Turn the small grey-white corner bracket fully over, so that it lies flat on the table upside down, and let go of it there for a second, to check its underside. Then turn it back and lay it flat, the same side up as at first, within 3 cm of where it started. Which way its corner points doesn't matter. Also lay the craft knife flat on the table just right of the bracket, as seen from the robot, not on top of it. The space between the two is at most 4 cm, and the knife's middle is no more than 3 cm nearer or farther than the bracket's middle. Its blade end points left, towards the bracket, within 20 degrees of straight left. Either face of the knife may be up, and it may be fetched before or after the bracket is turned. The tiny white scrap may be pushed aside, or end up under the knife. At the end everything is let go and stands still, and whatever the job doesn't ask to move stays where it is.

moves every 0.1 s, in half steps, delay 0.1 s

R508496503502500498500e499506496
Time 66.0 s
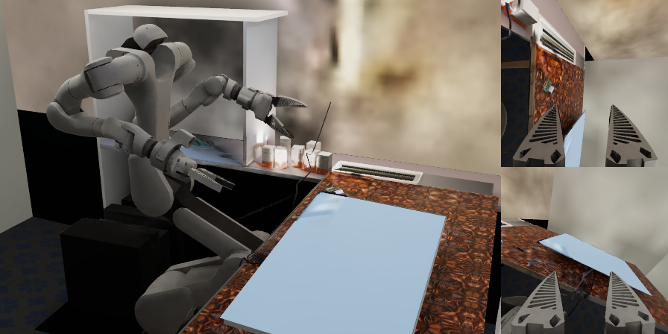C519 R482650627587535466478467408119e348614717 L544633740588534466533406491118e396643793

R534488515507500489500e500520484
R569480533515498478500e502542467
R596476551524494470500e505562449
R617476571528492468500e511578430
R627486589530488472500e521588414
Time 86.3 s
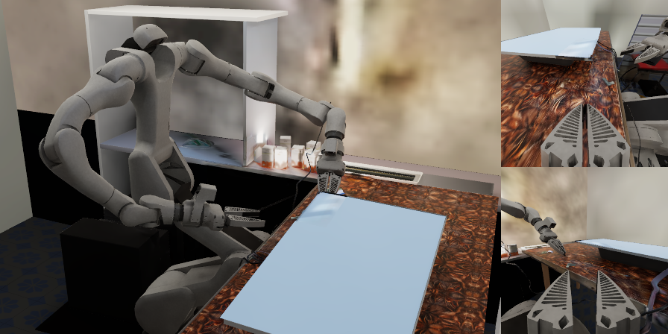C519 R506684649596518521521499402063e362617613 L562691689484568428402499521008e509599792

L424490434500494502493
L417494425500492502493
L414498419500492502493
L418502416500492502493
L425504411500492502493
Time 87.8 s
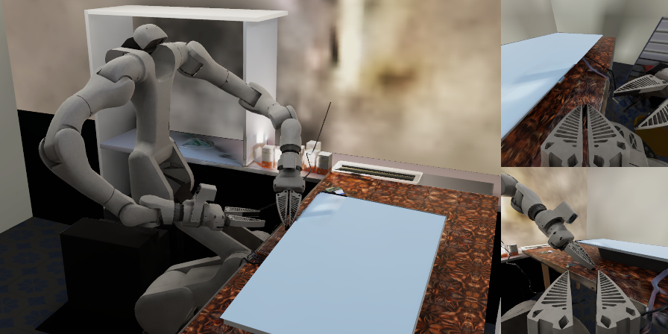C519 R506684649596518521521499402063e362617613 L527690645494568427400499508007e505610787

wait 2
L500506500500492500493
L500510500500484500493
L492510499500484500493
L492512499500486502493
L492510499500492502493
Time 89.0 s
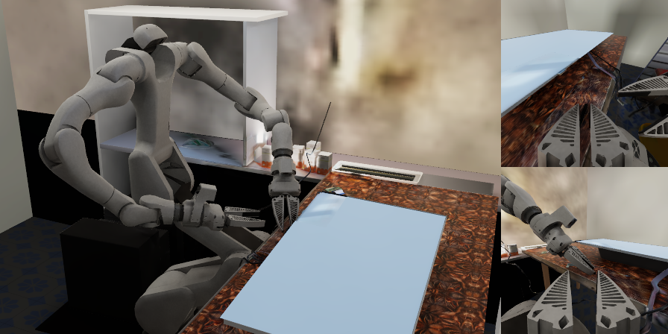C519 R506684649596518521521499402063e362617613 L527694645503568427400499495024e502615789

L503484508
L504470518
L509462537500502500514
L513462551500504500514
L519462564500504500524
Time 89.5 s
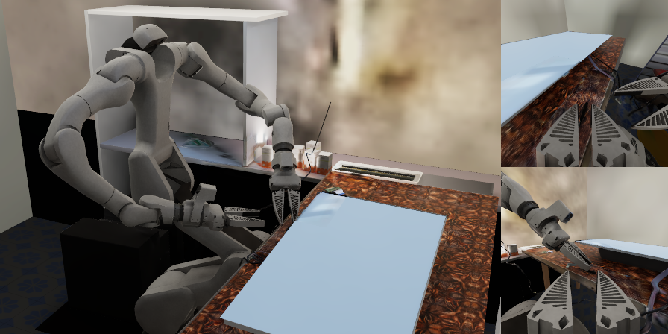C519 R506684649596518521521499402063e362617613 L528689651502568427400499497035e502611794

L520462570500506500518
L522462572500506500526
L524460571500506498519
L514472543500502498511
L506486515
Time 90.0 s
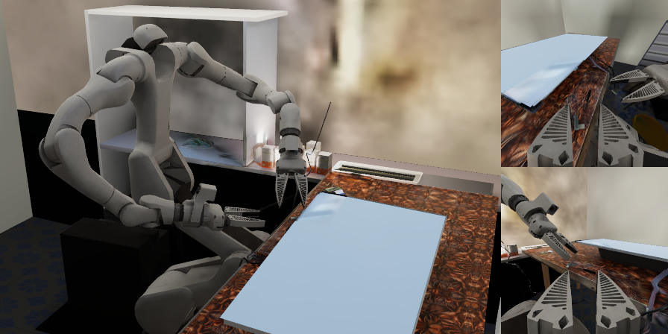C519 R506684649596518521521499402063e362617613 L532682666499569427400499501067e501604805

L500494500
L502496502
L500496500
L500496500
hold
hold
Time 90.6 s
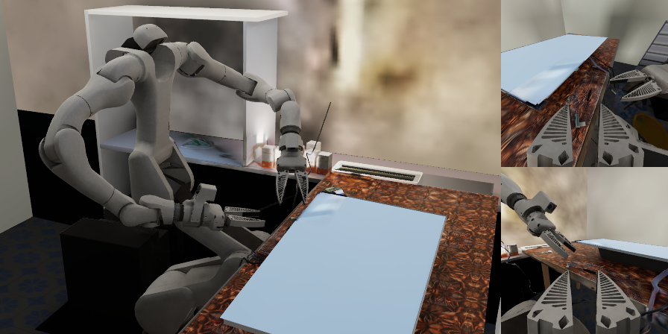C519 R506684649596518521521499402063e362617613 L533681667499568427400499501068e501603806

hold
hold
hold
hold
hold
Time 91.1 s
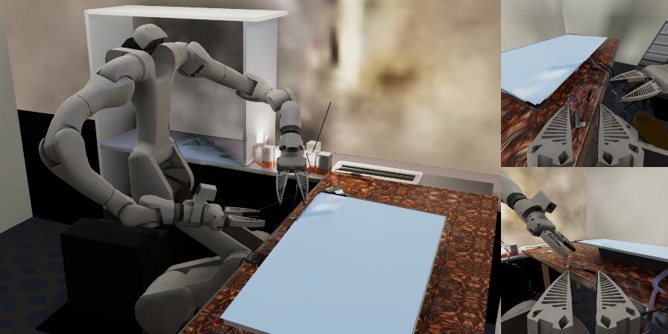C519 R506684649596518521521499402063e362617613 L533680667499568427400499501068e501603806

hold
hold
hold
hold
hold
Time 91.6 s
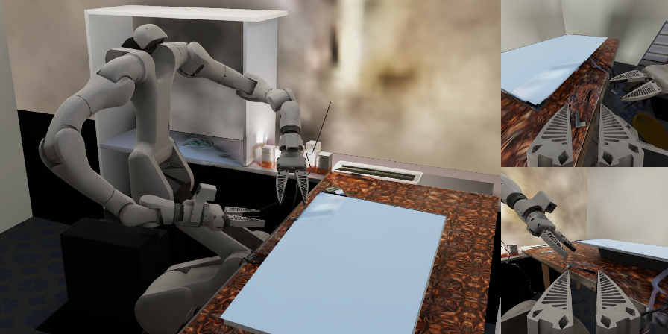C519 R506684649596518521521499402063e362617613 L533680667499568427400499501068e501603806

done
